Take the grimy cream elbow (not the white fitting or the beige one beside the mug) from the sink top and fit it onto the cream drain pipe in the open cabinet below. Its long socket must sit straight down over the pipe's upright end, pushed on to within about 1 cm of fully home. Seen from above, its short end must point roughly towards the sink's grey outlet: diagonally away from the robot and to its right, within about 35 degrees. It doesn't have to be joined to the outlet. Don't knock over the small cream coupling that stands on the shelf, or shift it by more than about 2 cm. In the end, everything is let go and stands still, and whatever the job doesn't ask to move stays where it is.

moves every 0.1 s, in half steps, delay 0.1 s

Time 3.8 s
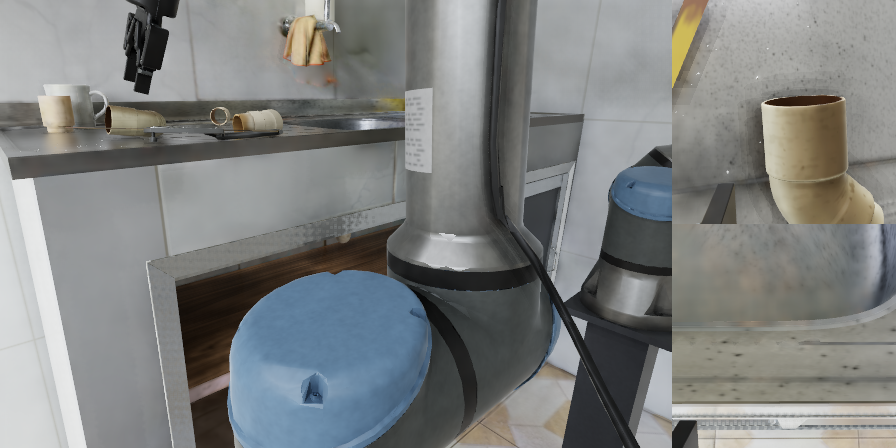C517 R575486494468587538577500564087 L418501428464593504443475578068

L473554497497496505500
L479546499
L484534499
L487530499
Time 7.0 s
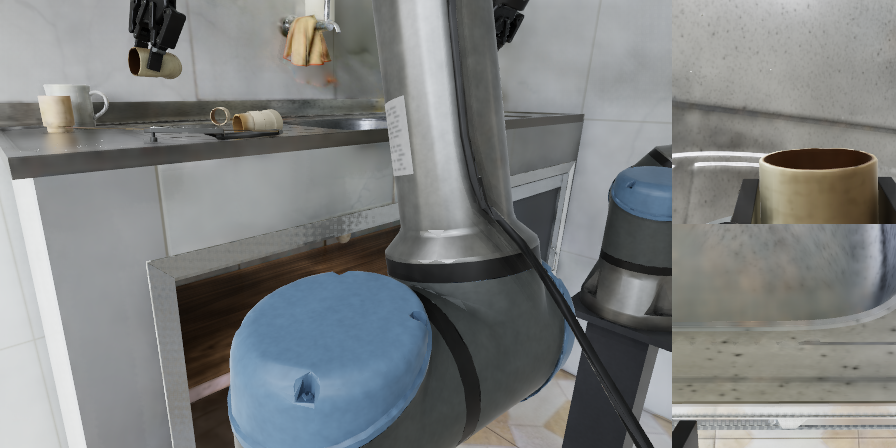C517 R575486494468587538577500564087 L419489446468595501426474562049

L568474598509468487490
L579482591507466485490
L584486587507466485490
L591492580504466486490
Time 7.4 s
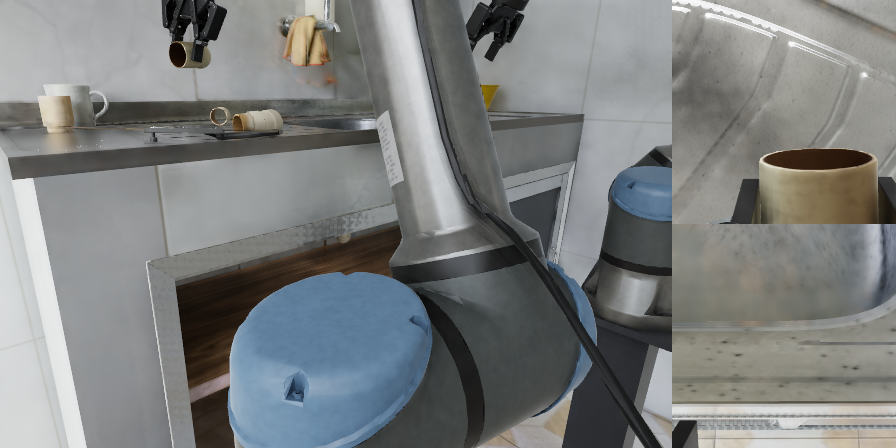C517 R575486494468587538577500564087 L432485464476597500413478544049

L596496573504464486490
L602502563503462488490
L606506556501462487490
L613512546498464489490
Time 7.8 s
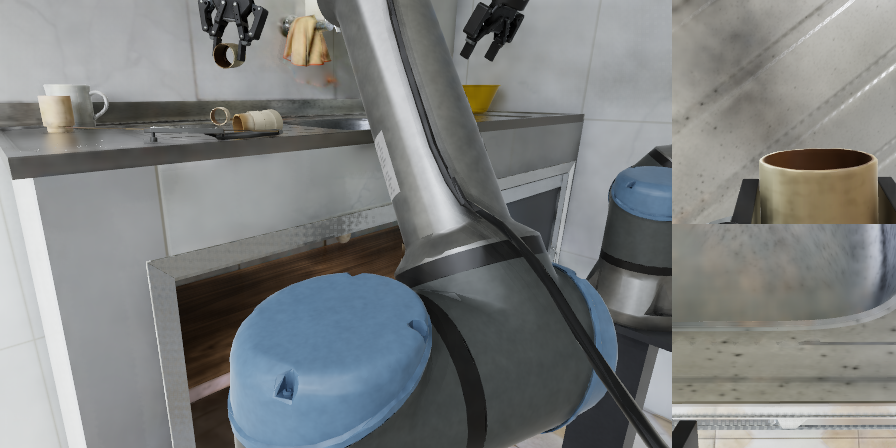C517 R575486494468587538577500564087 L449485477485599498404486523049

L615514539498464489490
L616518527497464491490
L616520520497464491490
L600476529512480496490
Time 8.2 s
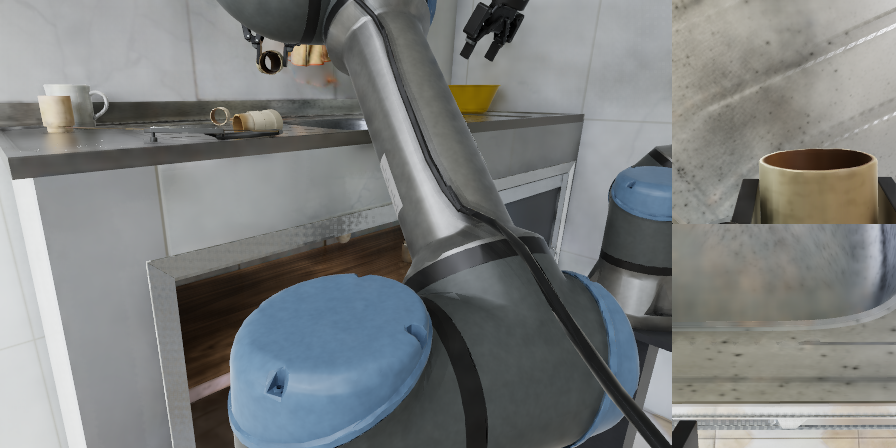C517 R575486494468587538577500564087 L470488483493600493400493500049

L586430541531494501490
L572418558542506505490
L572434563543506504490
L590466541533508504490
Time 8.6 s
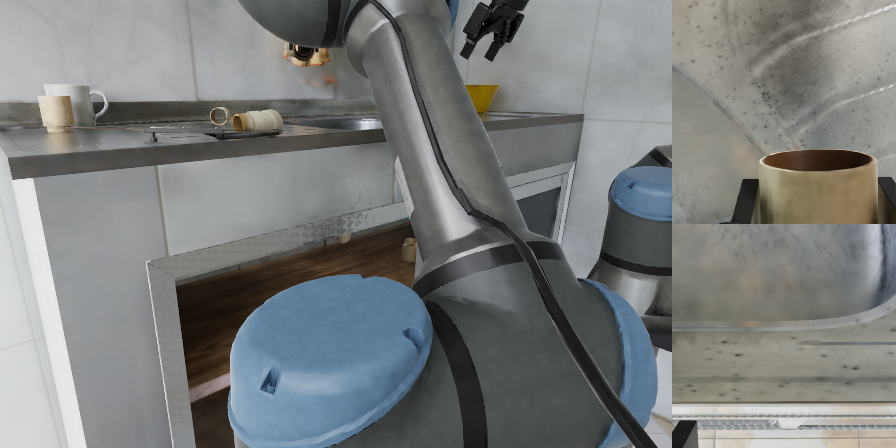C517 R575486494468587538577500564087 L485479491493599510400493495049

L603476517524508503490
L614504478515508507490
L608514458512506508490
L606532435511506509490
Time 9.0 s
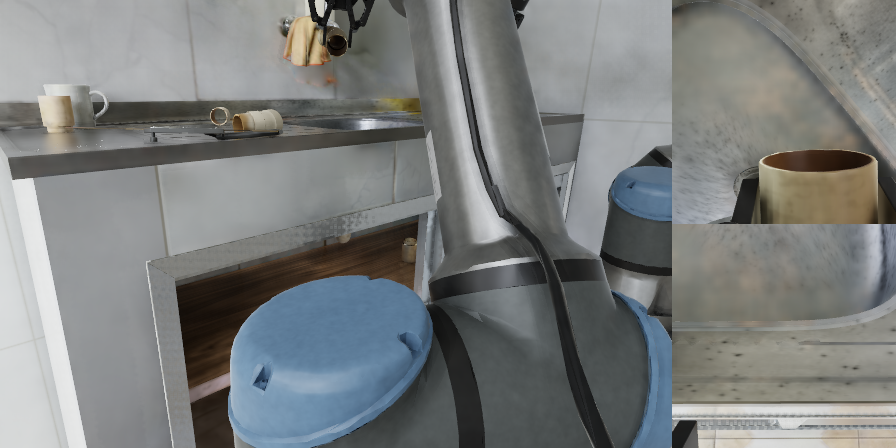C517 R575486494468587538577500564087 L504478494491597524400491499049

L604534431513506509490
L599546423516506508490
L595548423519506507490
L590556420520506506490
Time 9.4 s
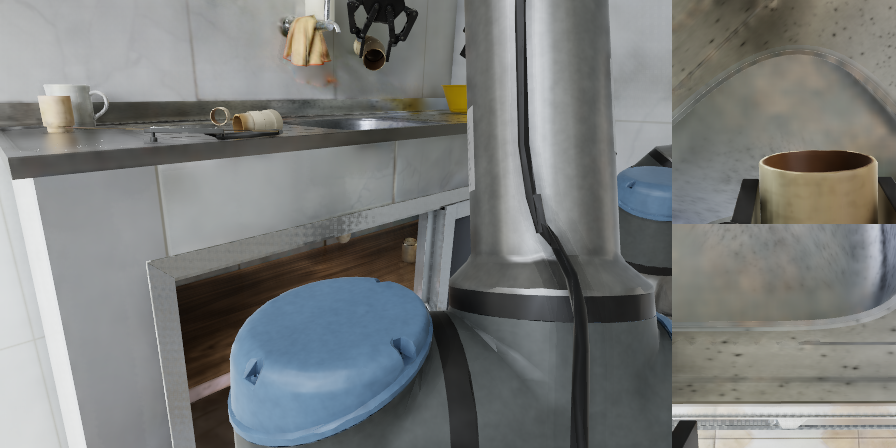C517 R575486494468587538577500564087 L524487479486593534401485502049

L587560420521506504490
L582566420522506502490
L579568422525506502490
L575576424525506502490
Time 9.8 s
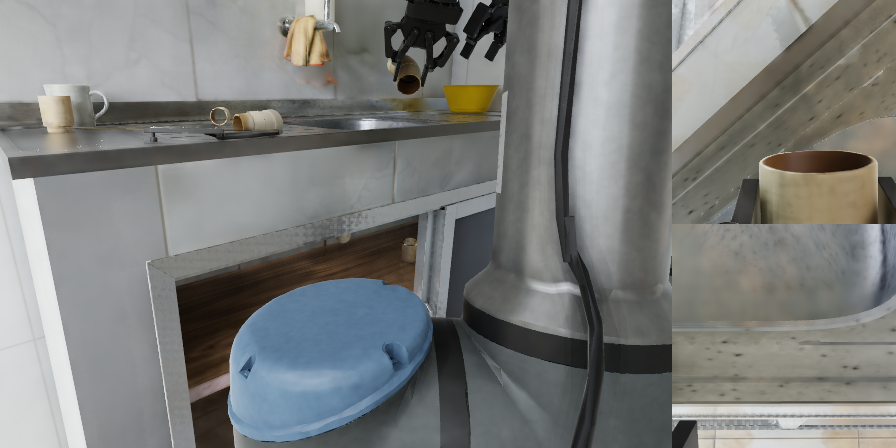C517 R575486494468587538577500564087 L540500465486587547402483503049

L572580425524506503490
L568590432521506504490
L563596438521504504490
L552608453518502502490
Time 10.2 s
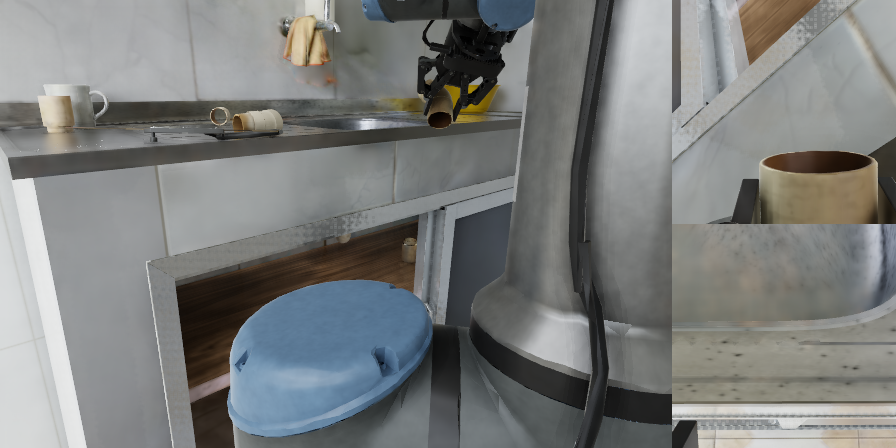C517 R575486494468587538577500564087 L552516453486579559402480504049

L544616462517500504490
L530626476512498503490
L524630485511498505490
L514634497508496505490
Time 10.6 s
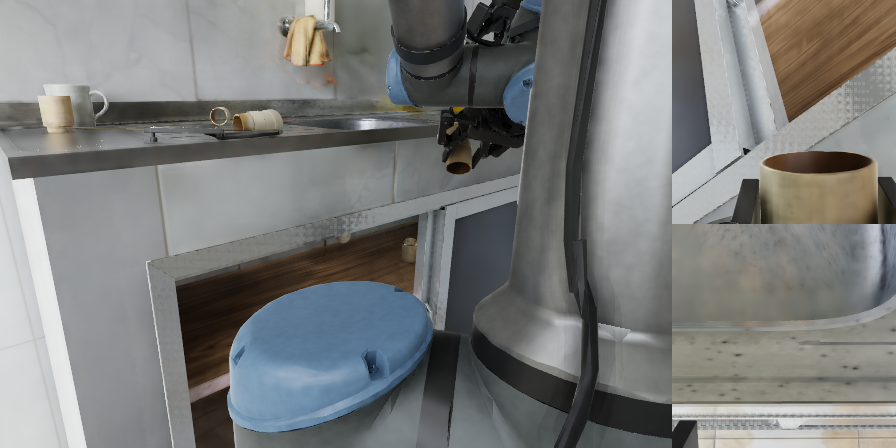C517 R575486494468587538577500564087 L558535448485574566402478502049

L509634501508496505490
L500634507507494504490
L495634511505494503490
L490634520505492503490
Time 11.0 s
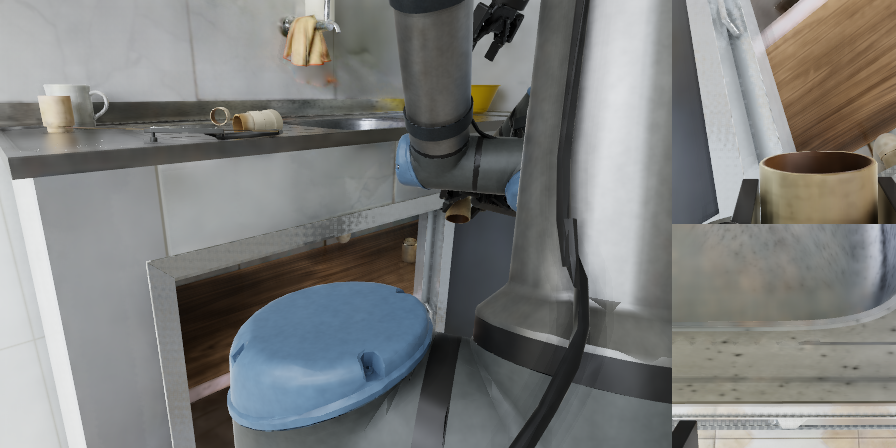C517 R575486494468587538577500564087 L559559448481570569403475498049

L485632524507492504490
L477628533508490505490
L471624541508490505490
L458610561510488506490
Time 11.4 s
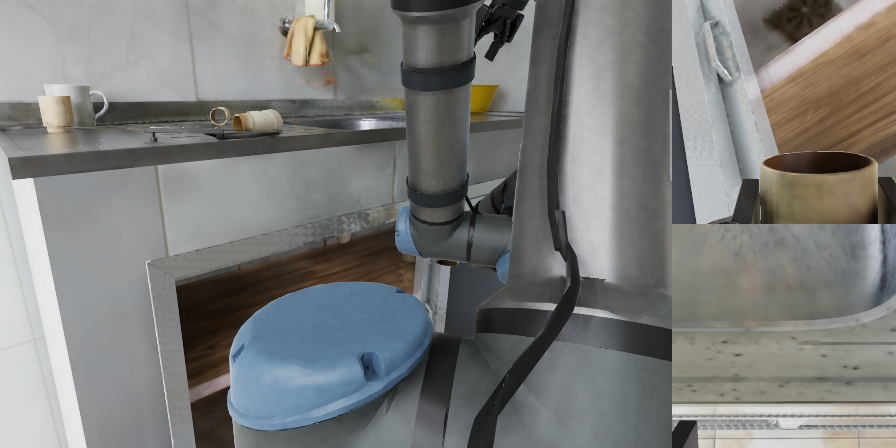C517 R575486494468587538577500564087 L556586454474566571404472491049

L448598574512486508490
L433570593516486505490
L427556598518486505490
L422534607522490502490
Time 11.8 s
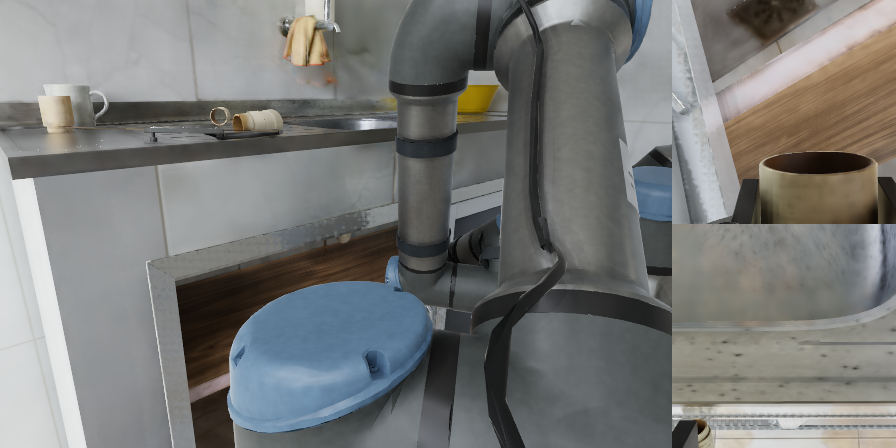C517 R575486494468587538577500564087 L545601469466559574407470480049

L421528608522492502490
L447512571514496500490
L478504531
hold
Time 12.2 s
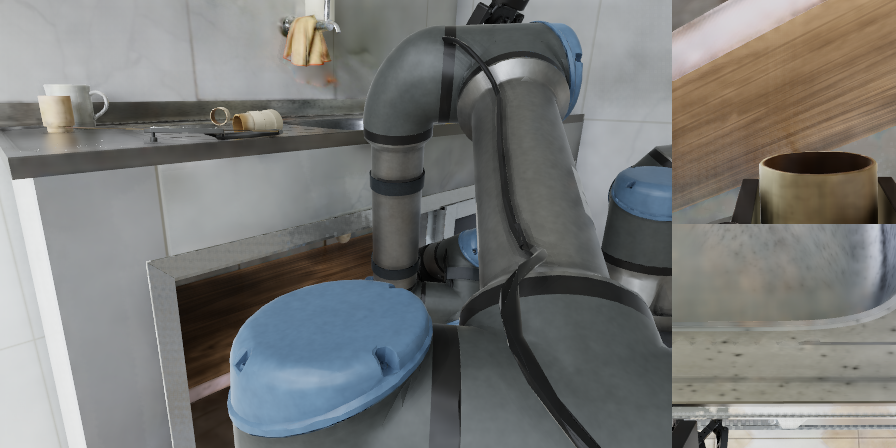C517 R575486494468587538577500564087 L535605482463551577408472474049

hold
L502496501
L502496501
L501496503
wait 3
L529528473504510500490
L555556447510518499490
L583582427512528500490
L586582429512528500490
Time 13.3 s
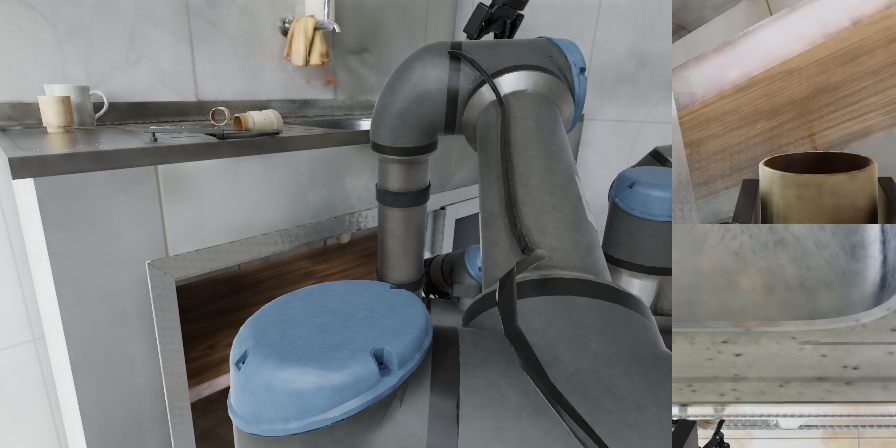C517 R575486494468587538577500564087 L541610477469548582406473480049

L594582439512530500490
L597584446513532499490
L603582466513534499490
L604584474513534499490
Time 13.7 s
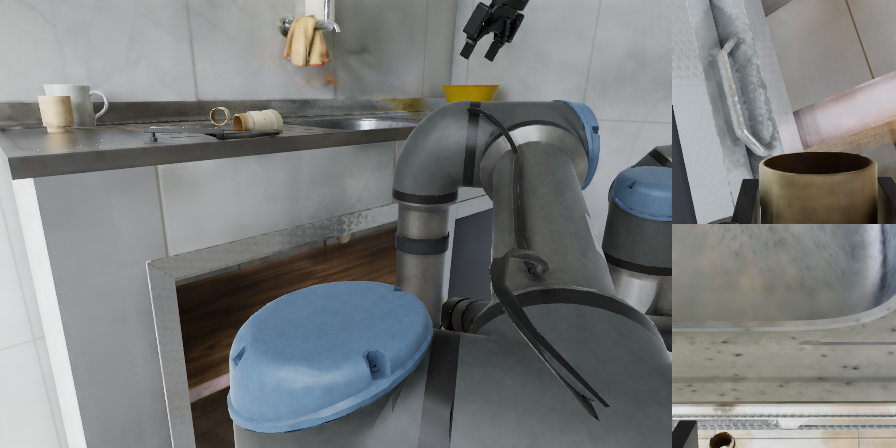C517 R575486494468587538577500564087 L558624467485541590403474496049

L608580498512534500490
L608580513512534500490
L608572536510534499490
L606570546508532498490
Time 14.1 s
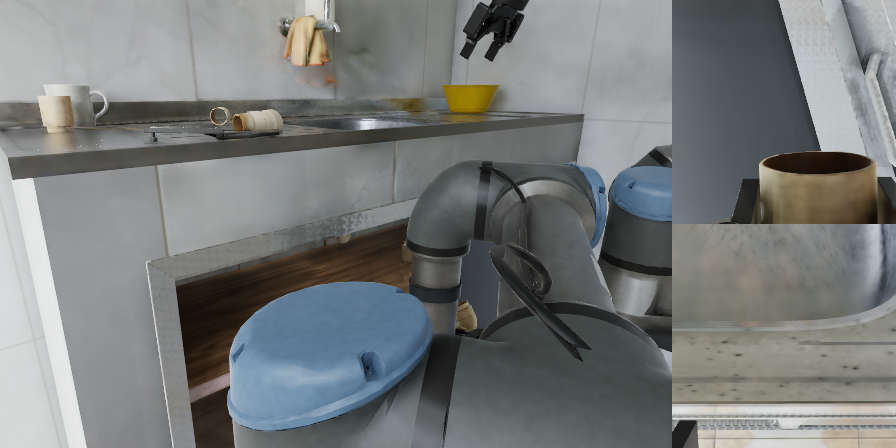C517 R575486494468587538577500564087 L578638467505533594404474515049

L601570558503530499490
L597572560502528501490
L592574564499526502490
L589574564498526503490
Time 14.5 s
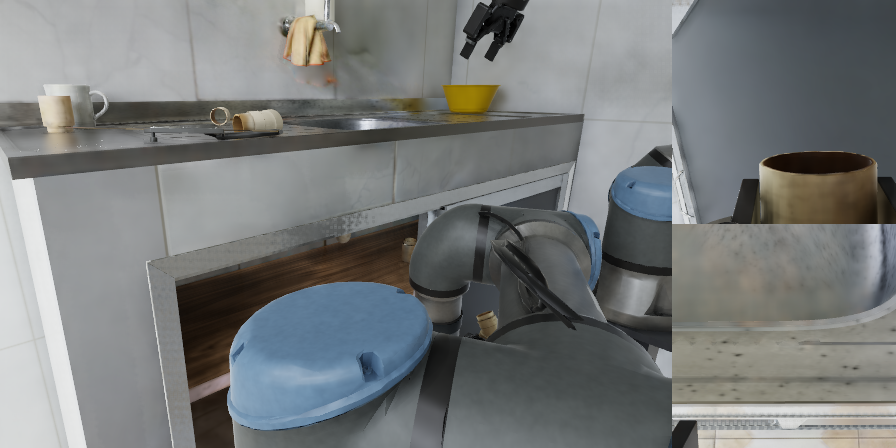C517 R575486494468587538577500564087 L596649478523530592409474531049

L589570569497524501490
L589564572498524499490
L583548575499520497490
L576536570501518498490
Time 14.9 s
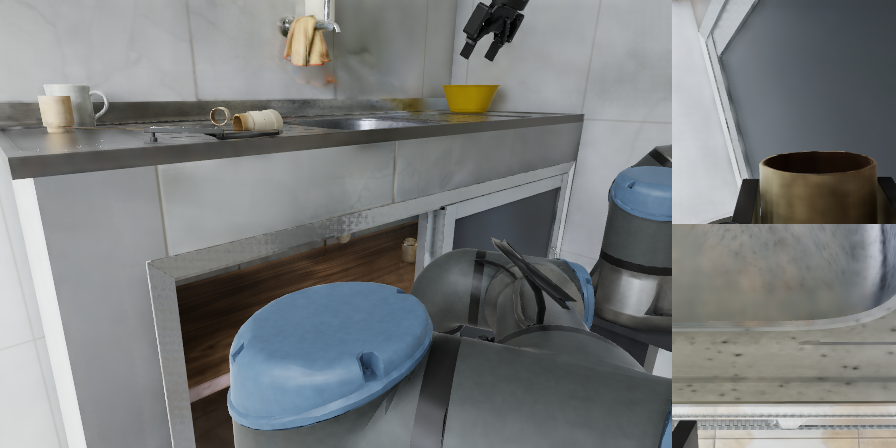C517 R575486494468587538577500564087 L613660492537531588414474545049

L563510564507516497490
L558494558512514496490
L546462551515512495490
L536442547519510493490
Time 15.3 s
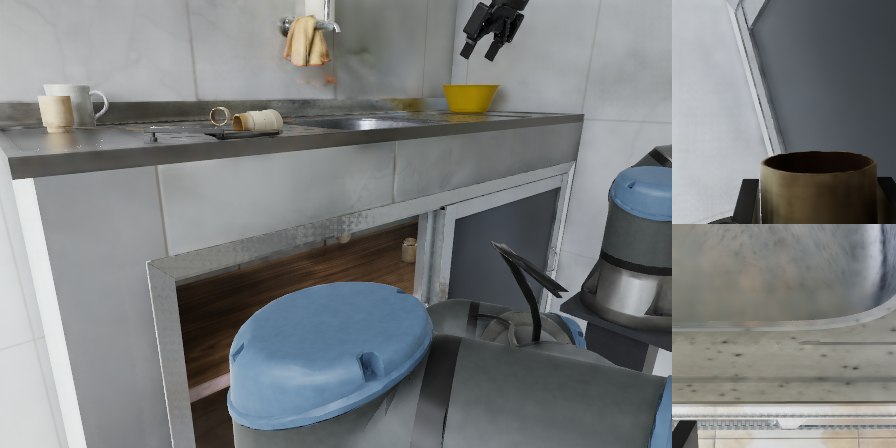C517 R575486494468587538577500564087 L625660504546525585419474552049

L516434512527506491490
L498436484535502487490
L481442452539500484490
L479434444540500483490
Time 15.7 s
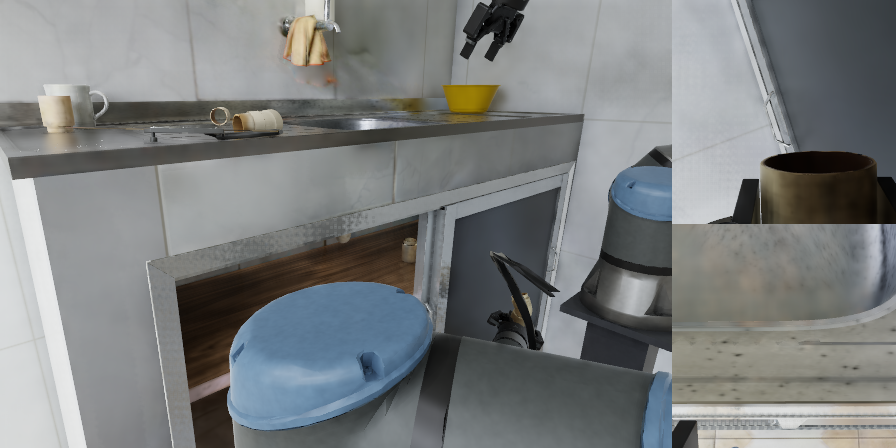C517 R575486494468587538577500564087 L627646505550504587418469548049

L473436431542500482490
L469434426542500482490
L464432408541500484490
L460430396541500484490
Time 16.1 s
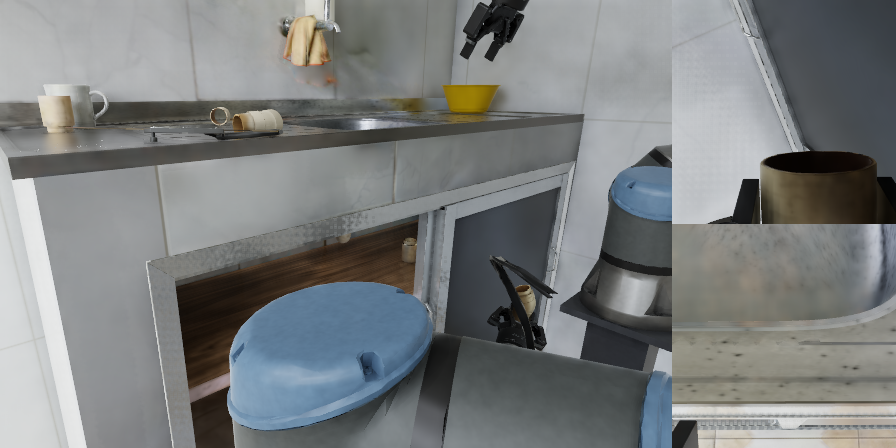C517 R575486494468587538577500564087 L622634494549479585415467541049

L443416423529496488490
L431414463517494492490
L428402501501492498490
L436412514491492503490
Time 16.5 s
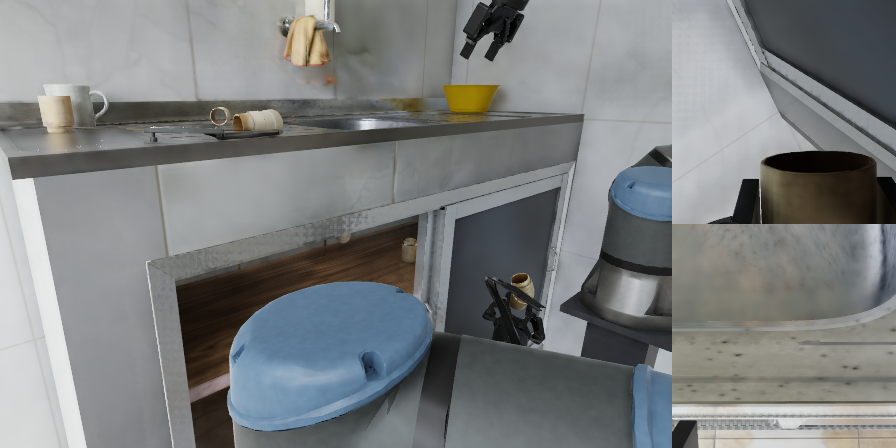C517 R575486494468587538577500564087 L610616483544461581411467532049

L465446511491494503490
L483482504496498502490
L500510500
hold
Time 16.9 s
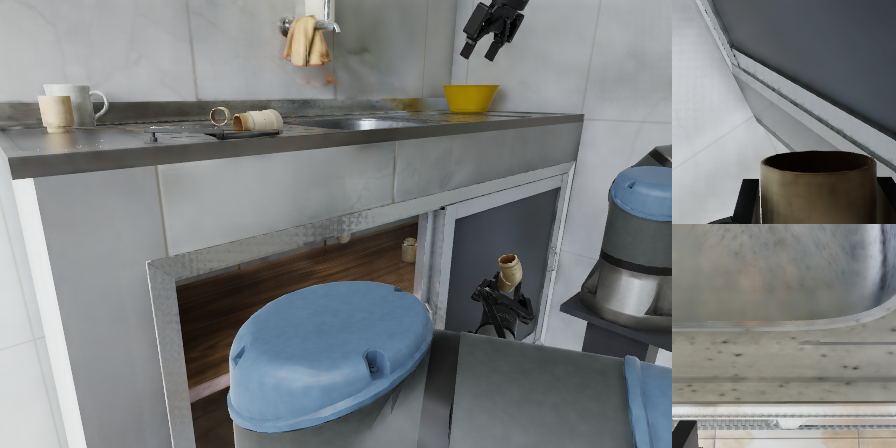C517 R575486494468587538577500564087 L606609485543465583411467532049

hold
hold
hold
L490484508490498505490
L480466516480496509490
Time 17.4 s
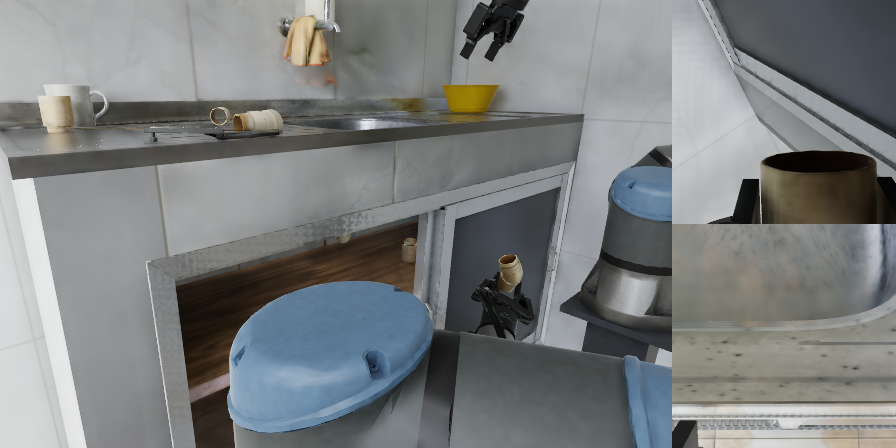C517 R575486494468587538577500564087 L606609485543466583411467532049

L470450517474496512490
L470454514472496510490
L470454507472496510490
L470456502472494510490
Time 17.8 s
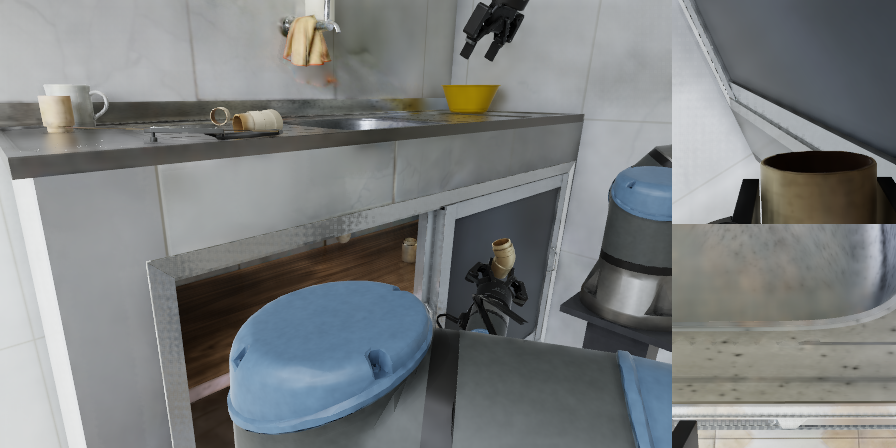C517 R575486494468587538577500564087 L600599488543485589413466536049

L471458498471494512490
L468458494471492512490
L469462485469490511490
L468466479470488509490
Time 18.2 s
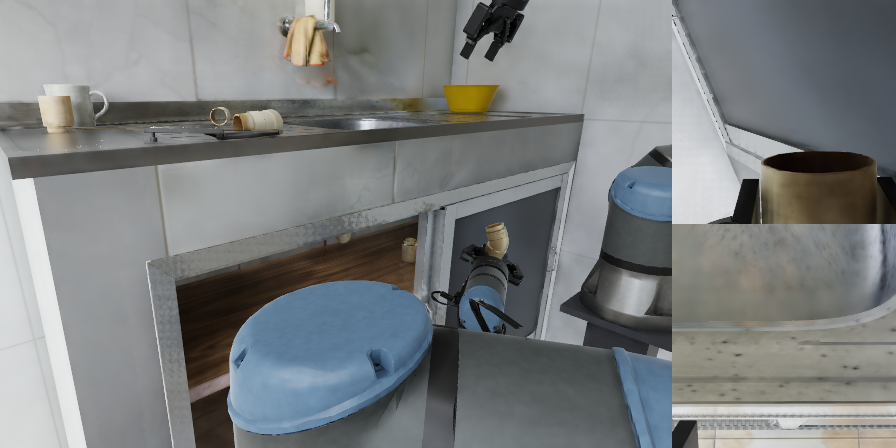C517 R575486494468587538577500564087 L596592488539502592414467538049

L467470469470486509490
L465474461469484511490
L459482450469480511490
L454488442467478510490
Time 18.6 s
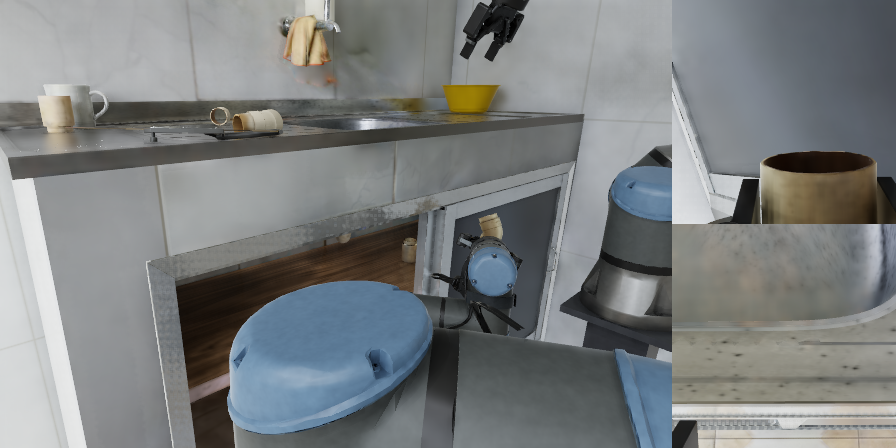C517 R575486494468587538577500564087 L589586482530522593412468536049

L441498436467472510490
L433510431466466509490
L417522437469460508490
L408530443470458507490
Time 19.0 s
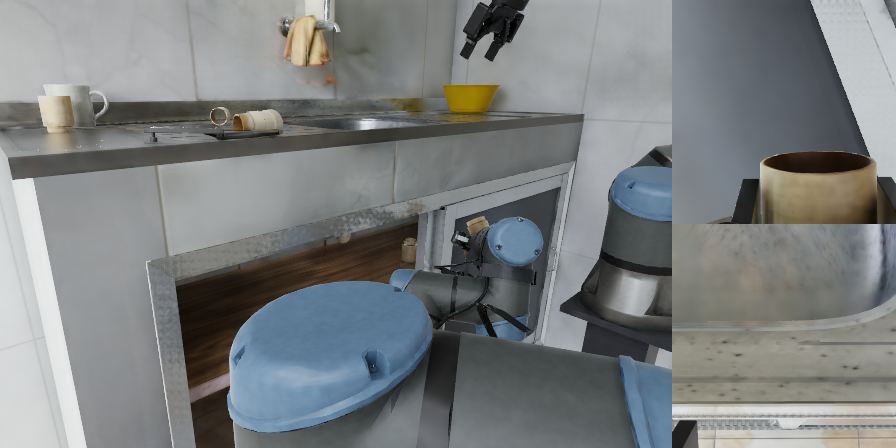C517 R575486494468587538577500564087 L578587471511543590408469526049

L394540470475456503490
L390548486478456500490
L387550520487460499490
L391550537489464498490
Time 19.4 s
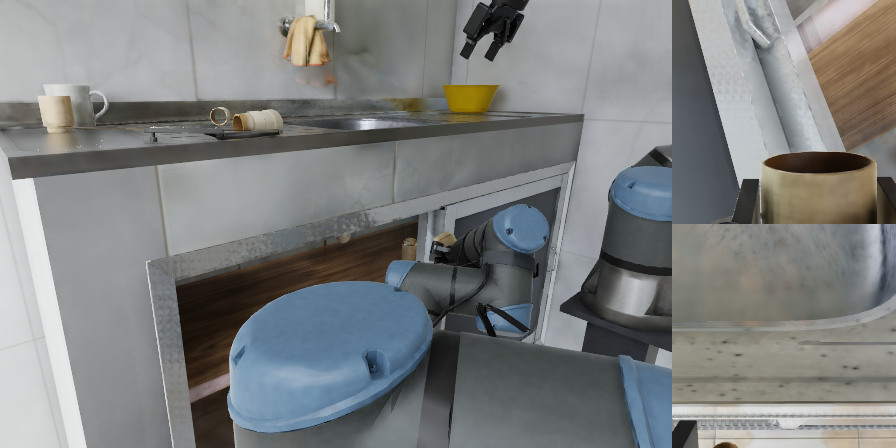C517 R575486494468587538577500564087 L559594466486556582405470505049

L400550564499472494490
L406546575504478493490
L417540592513488491490
L422542595513492491490
